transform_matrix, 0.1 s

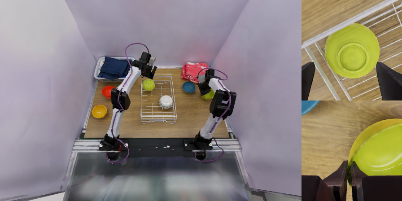R 402 -399 63, 32 -6 -95, 24 -96 15, 4. L 513 59 168, 54 -28 -80, -44 -90 1, 77. Camera -165 49 952, 49 -1 -87, -1 -100 1
right matrix: 0.916 0.243 0.319 0.402 0.277 -0.959 -0.063 -0.399 0.291 0.146 -0.946 0.063; gripper: 0.004
left matrix: 0.717 -0.442 0.539 0.513 -0.346 -0.897 -0.276 0.059 0.605 0.011 -0.796 0.168; gripper: 0.077

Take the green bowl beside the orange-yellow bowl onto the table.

right matrix: 0.917 0.268 0.295 0.400 0.299 -0.952 -0.065 -0.400 0.264 0.147 -0.953 0.046; gripper: 0.000
left matrix: 0.738 -0.442 0.510 0.509 -0.363 -0.897 -0.252 0.053 0.569 0.000 -0.822 0.148
